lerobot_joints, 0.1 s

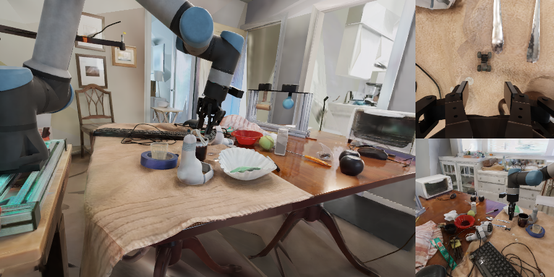R joints -204 -72 106 -111 -81 -32, 524 -45 108, -14 22 -96, 12 -96 -24, 44. Camera 200 -677 237, 46 86 -23, 89 -46 8
{"j1.pos": -203.8, "j2.pos": -72.3, "j3.pos": 106.3, "j4.pos": -111.3, "j5.pos": -81.5, "j6.pos": -32.5, "grip.pos": 51}

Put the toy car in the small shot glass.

{"j1.pos": -203.5, "j2.pos": -71.5, "j3.pos": 105.8, "j4.pos": -111.3, "j5.pos": -81.0, "j6.pos": -32.3, "grip.pos": 51}
